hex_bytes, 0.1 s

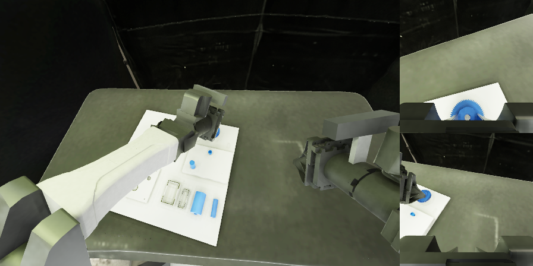R 222 384 141, -11 62 78, 99 -1 15, 30. L 8 492 310, 39 65 66, 86 0 -51, 29. Camera 543, -5 86 52, 100 5 0

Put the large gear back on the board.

8008008008008008009837F77FE80A800800800FFF
